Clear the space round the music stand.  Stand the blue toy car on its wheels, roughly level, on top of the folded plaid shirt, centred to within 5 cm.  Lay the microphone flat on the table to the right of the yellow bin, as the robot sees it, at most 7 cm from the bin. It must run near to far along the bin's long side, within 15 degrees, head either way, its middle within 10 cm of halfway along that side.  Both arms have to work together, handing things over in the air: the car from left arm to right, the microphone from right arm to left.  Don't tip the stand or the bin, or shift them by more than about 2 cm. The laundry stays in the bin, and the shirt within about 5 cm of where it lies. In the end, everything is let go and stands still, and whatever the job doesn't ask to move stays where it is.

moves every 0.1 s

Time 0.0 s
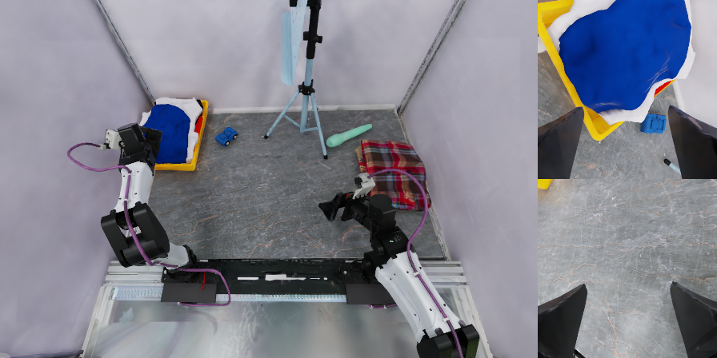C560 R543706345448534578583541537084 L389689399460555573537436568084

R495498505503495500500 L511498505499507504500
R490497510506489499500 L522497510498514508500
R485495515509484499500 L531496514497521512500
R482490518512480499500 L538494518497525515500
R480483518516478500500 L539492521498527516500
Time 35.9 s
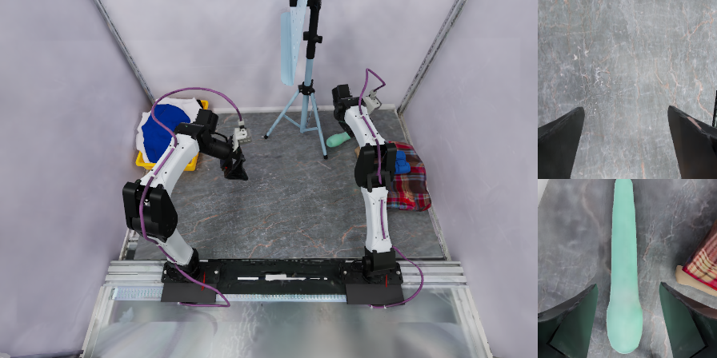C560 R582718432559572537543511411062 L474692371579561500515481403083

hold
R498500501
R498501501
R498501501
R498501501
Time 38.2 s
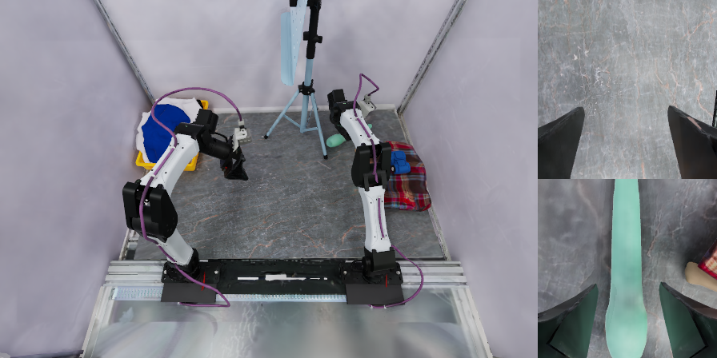C560 R580726434559572536545508411062 L474692371579561500515481403083

R498515507
R499512507
R499512505
R499514503
R499516502
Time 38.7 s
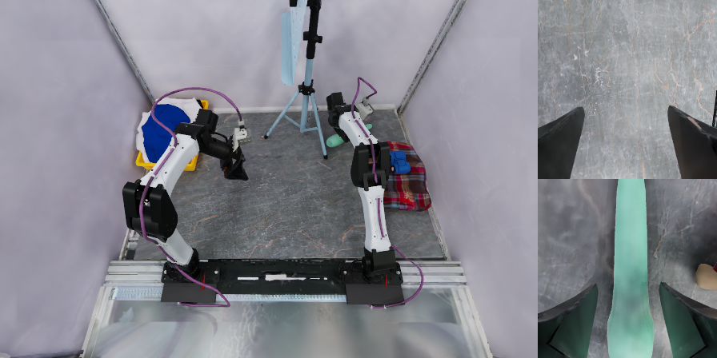C560 R580729435559572538545510411062 L474692371579561500515481403083

R498516502
R498515502
R498514502
R499511502
R500508502
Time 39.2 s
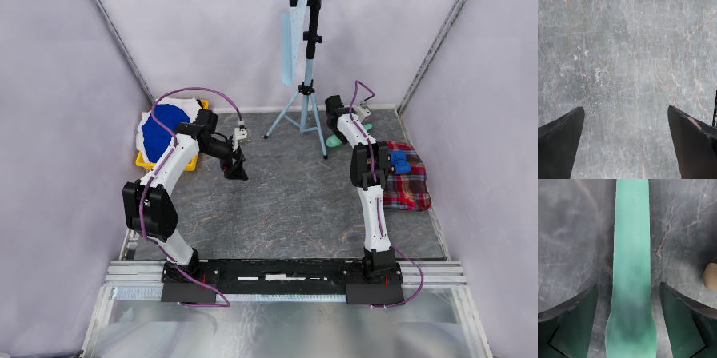C560 R579733435559572538545510411062 L474692371579561500515481403083

R500506501
R500505501
R501505501
R501505500
R501505500
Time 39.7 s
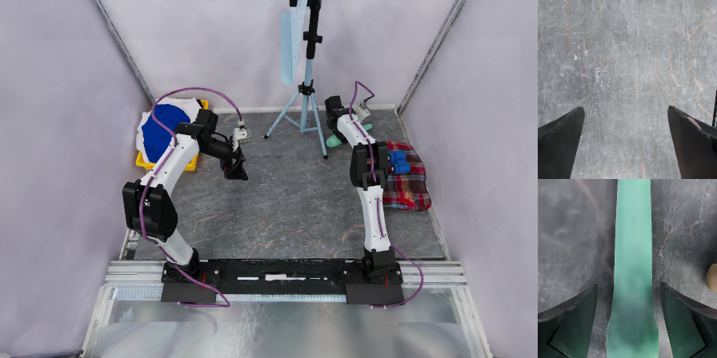C560 R579734436559572538545510411062 L474692371579561500515481403083

R501504500
hold
hold
hold
hold
hold
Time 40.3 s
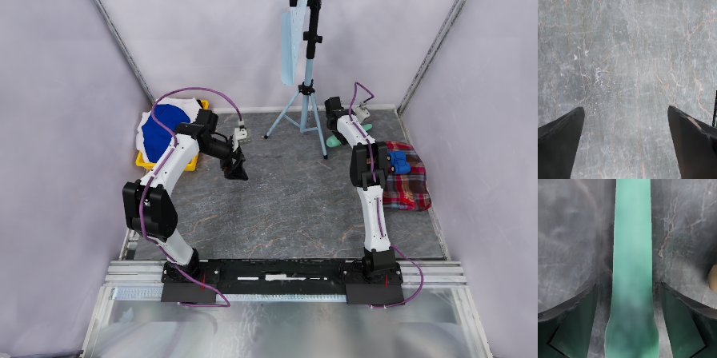C560 R579735436559572538545510411062 L474692371579561500515481403083

R501499500500500500460
R501499500500500500460
R500499500500500500460
R501499500500500500462
R501499500500500500462
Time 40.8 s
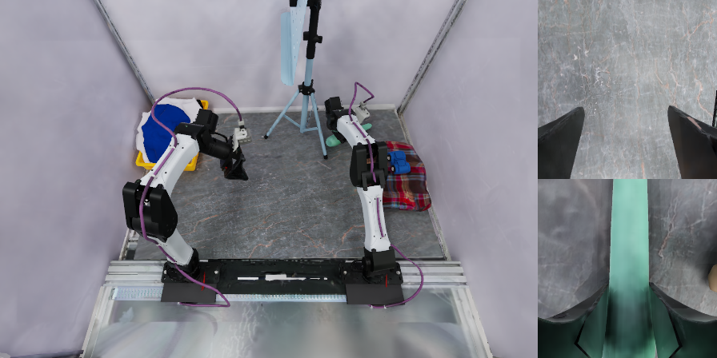C560 R579735436558572538545510411039 L474692371579561500515481403083

R500499500500500500462
R503490500
R506481501
R513469508500496501490
R517459515501492502490
R520458518501491502490
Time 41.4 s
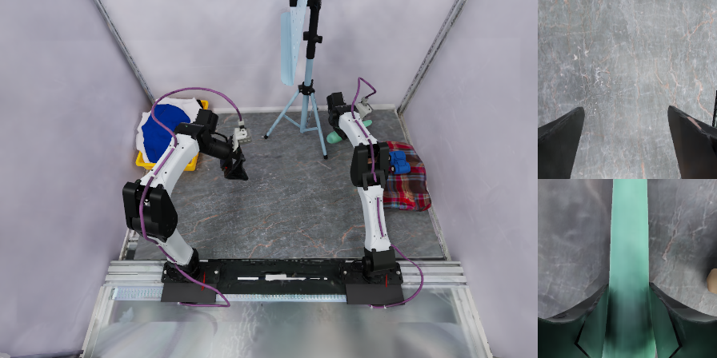C560 R580729438556572541548512413039 L474692371579561500515481403083

R520454513500487503490
R514454505498482504490
R506465499497483503490
R497456492499479504490 L502501500503503500484
R491439489503477506490 L503501500507505500484
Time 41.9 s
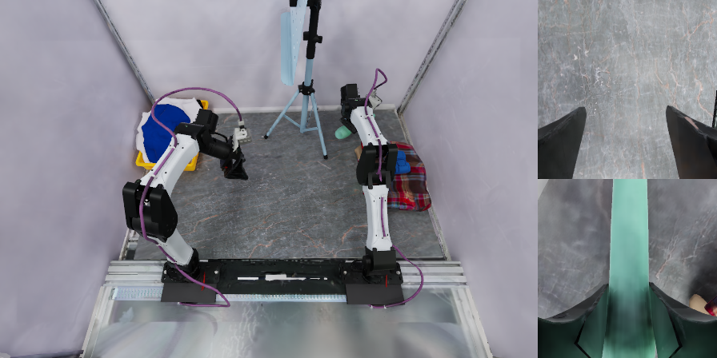C560 R584725438545579542560508420039 L474692371579561500514482403074

R490434490506479506490 L503501500507505500488
R489423491511479506490 L505502500509506501500
R487425488512479506490 L504502499510507501500
R486436484510480506490 L504503498510507501500
R483439482510479507490 L505504496511508501500
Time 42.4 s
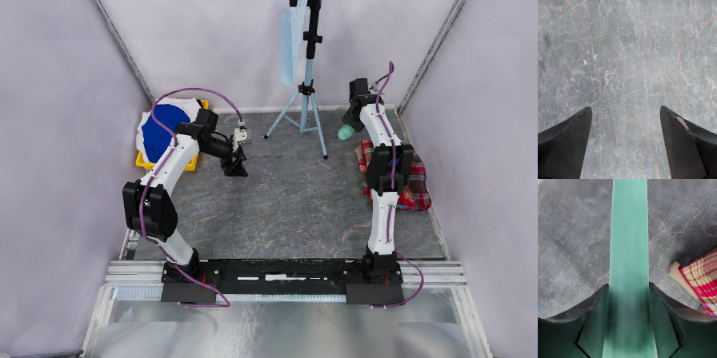C560 R579711429528582550575514435039 L474692373580561502510490401068

R482441480510478507490 L506503494511508501500
R483444478510479507490 L506502494511508501500
R482444475511478507490 L506501495512508501500
R481444474512478507490 L506501495512508501500
R481447473511478507490 L506503495512508502500
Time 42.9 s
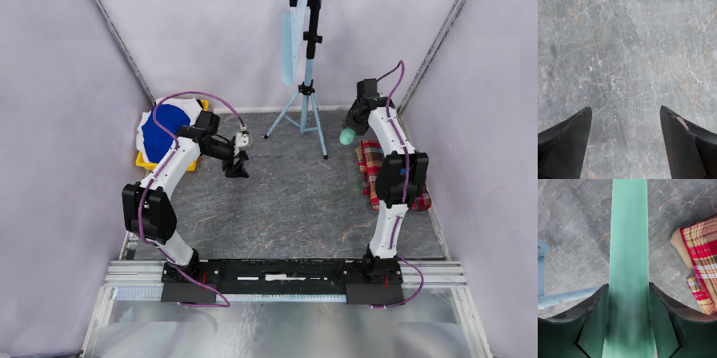C560 R573701417510583554586521453039 L476693372580560502502500400068

R480448471511478507490 L506503495512508502500
R480452469511478508490 L505502495512508502500
R481457466510479507490 L504503496512507502500
R481459464510479508490 L504503496512507502500
R480460463510478508490 L505504496512508502500
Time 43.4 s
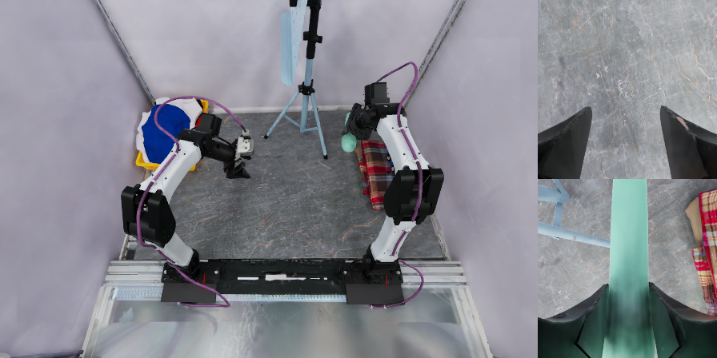C560 R566693404492582557592529472039 L477693372581559502495511401068

R480463463509479508490 L505503496512507503500
R478466462509478508490 L505504496513508503500
R476469460508477508490 L504504496513508503500
R477473462508479507490 L503504496512507503500
R472477462507477508490 L503504497513507503500
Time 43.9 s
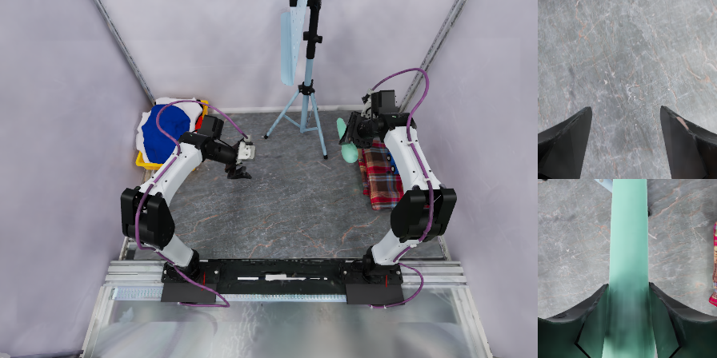C560 R560687390475579556593536491039 L479693372581558502487522403068

R467480462507476509490 L504505497513507503500
R469483469506478508490 L503505497512506503500
R463487470506476509490 L503504498513507503500
R457490472506474510490 L503504498514507504500
R461490476506477509490 L503505497512506504500
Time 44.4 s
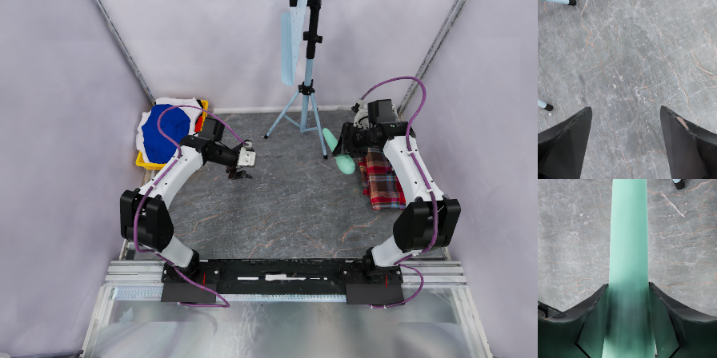C560 R551689379459578547590542510039 L481694372582558503480533408068

R458491479507476510490 L504505497512506504500
R456492482508476511490 L503505497513507503500
R460492485508478511490 L502505498512506503500
R456494486508477511490 L502505497512506503500
R454494489509476512490 L504504497513507503500
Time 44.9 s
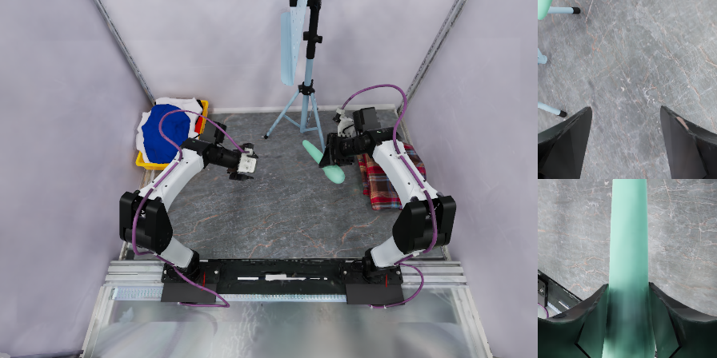C560 R538693373445575536584547528039 L482694372582557503474543413068

R458495491509478512490 L504504497512506503500
R455501491507477512490 L504504497513506504500
R454506492506476513490 L503505498513506504500
R458504493506478512490 L502505498512506504500
R456506492505477513490 L502505498512506503500
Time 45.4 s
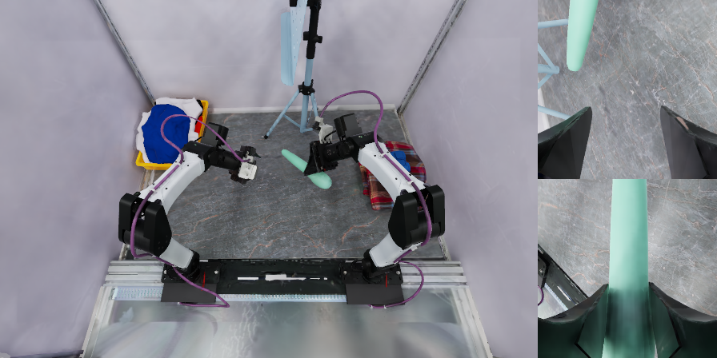C560 R526698370435572525573552544039 L483694372582557504468551420068

R459503492506478513490 L503505497512506503500
R459501493506479513490 L503506497512506503500
R468497494505483512490 L503504497510504503500
R472495494505484512490 L501504498507502503500
R475493495505486512490 L500504497505501503500
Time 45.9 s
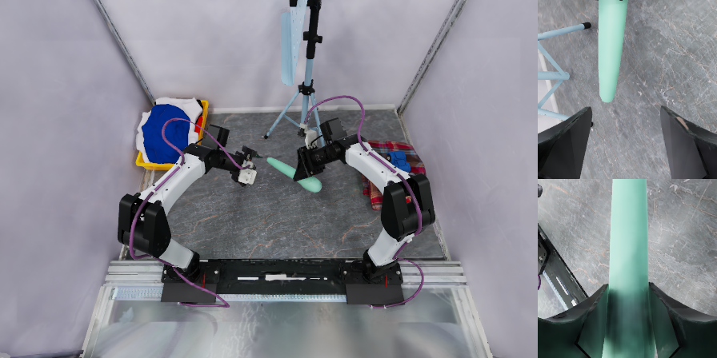C560 R516704368428568513562555556039 L484695372583556504464558427068

R475493495505486511490 L499504497504501503500
R475493494504486511490 L499505496503500503500
R478491494504487511490 L499504497502500503500
R480489495504488511490 L499503499
R480487497504489511490 L499501501
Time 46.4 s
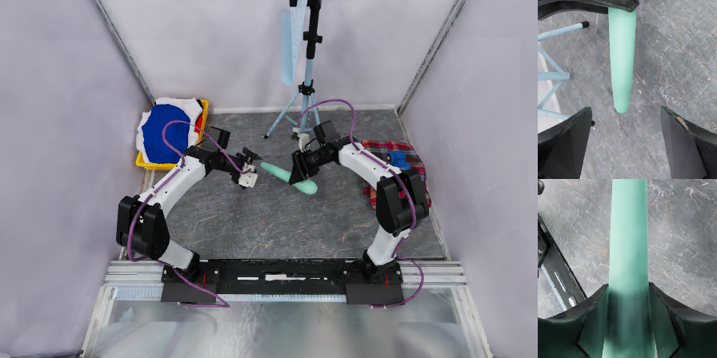C560 R512708367425566507556557560039 L484695371581558505462560429068

R480486496504489511490
R479486497504489511490
R482483498505491510490
R484480499505492510490
R486478500505493510490
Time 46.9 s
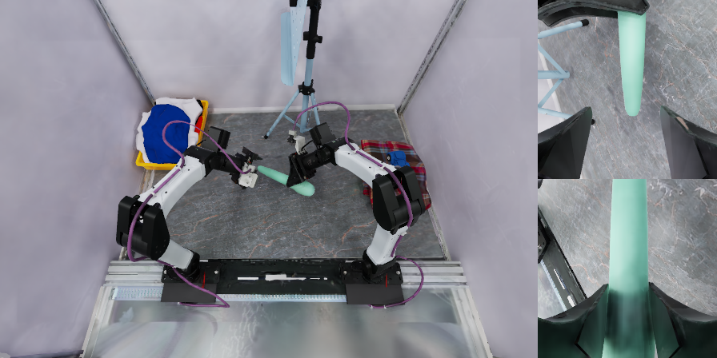C560 R510710366425566503553558562039 L484696371581558506462560429068

R487478501505493510490
R487478501505493510490
R487479500505493510490
R488481499504494509490
R491486497502496507490
R494491497501497505490
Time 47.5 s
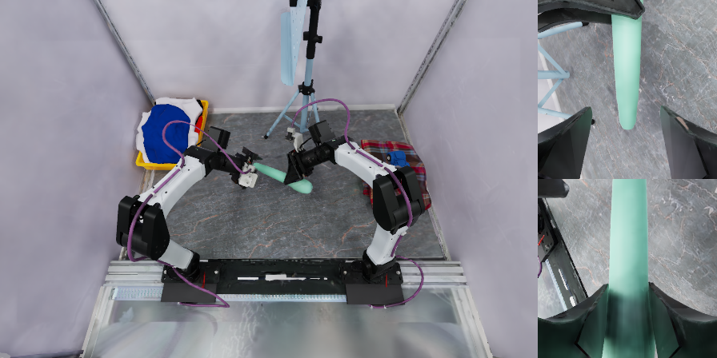C560 R507706366420560502546558567039 L484696371581558506462560429068

R497493498501499503490
R499495500
R501497500
R501498500
R501498499
R501498499
R502498499
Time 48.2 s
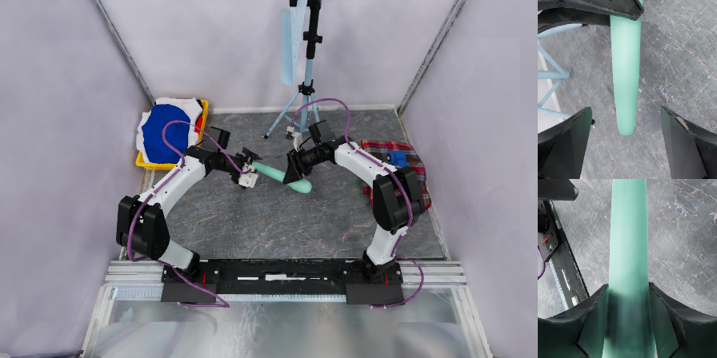C560 R506705366419558502544559568039 L484696371581559506462560429068

R502499499
hold
R501502499
R501504500
R501504500
R501504500
R501504499
R501504499
R501504500
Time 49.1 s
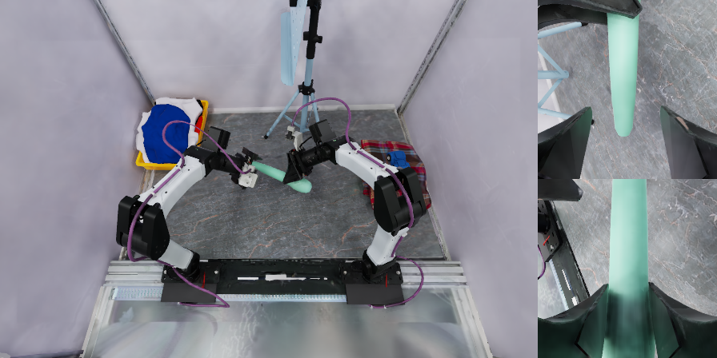C560 R506704366419558502543559569039 L484696371581559506462559429068

R501503500
R501502500
R501502501
R501502501 L512507502501500501500
L520513504502499501500
L526517506503499502500
L518516507502497502500
L512518508501496503500
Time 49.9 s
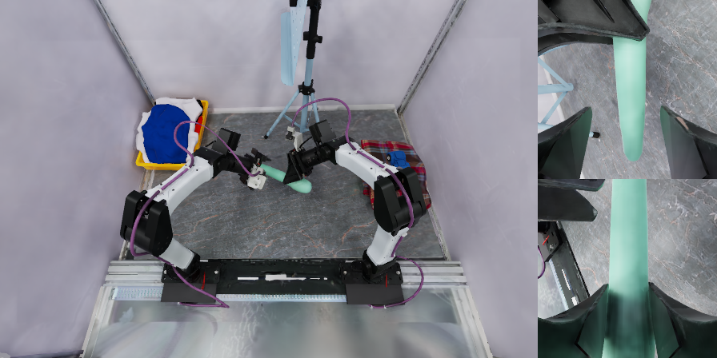C560 R506704366419558502544558568039 L492697371582558504460561432068

L508519507500495503500
L509520505500496503500
L509520503499496503500
L507518503499496503500
L506517503499496503500
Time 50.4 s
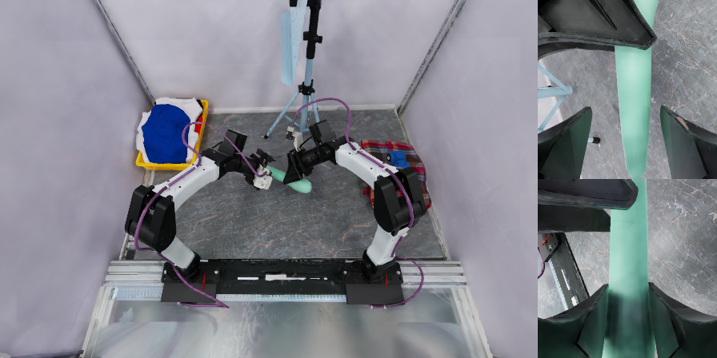C560 R506704366419558502544558568039 L496701373581558505460561432068

L505517503500496502500
L505517502500496502500
L504516502500496502500
L502514501499496503500
L500512501499496503500
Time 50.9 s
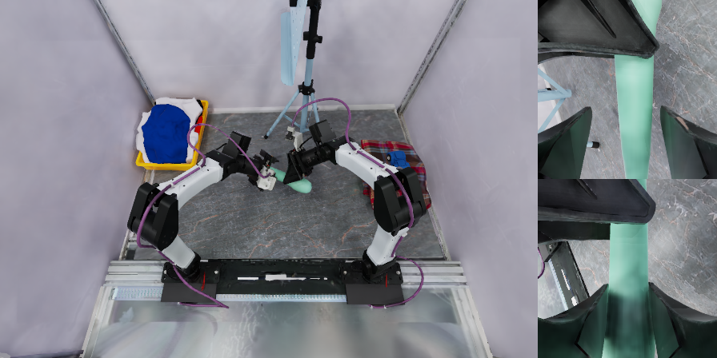C560 R506704366419558502544558568039 L498703373581558505460562432068

L498511501499496503500
L498510501500496502500
L498510501500497502500
L498510500500497502500
L498506501
